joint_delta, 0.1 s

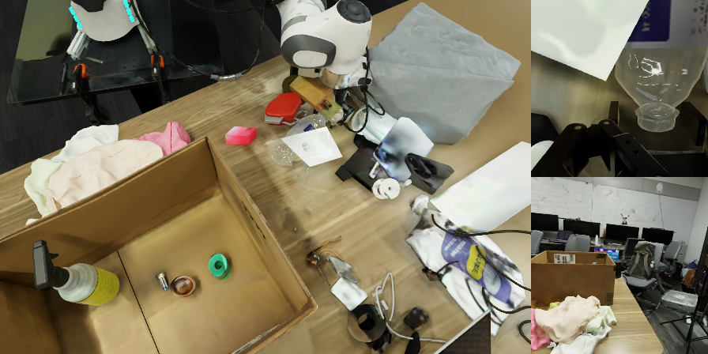R joints 30 64 33 -83 -43 133 -46, 389 580 23, 0 -1 -100, -83 -55 1, 57. Camera 931 320 797, -45 8 -89, 17 99 0

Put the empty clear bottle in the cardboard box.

R498495501495500500501499
